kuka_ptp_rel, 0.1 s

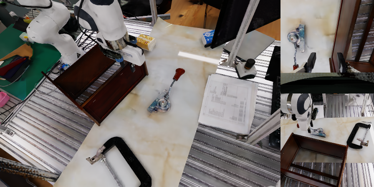R joints -1 -4 -7 -132 1 126 132, 488 -65 240, -3 3 -100, -99 12 3, 50. Camera 857 -437 795, -38 40 -84, 88 44 -19

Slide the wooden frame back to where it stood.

PTP_REL {A1 -0.08, A2 -0.63, A3 0.01, A4 -0.97, A5 -0.11, A6 0.32, A7 0.56}
GRIP(49.6)
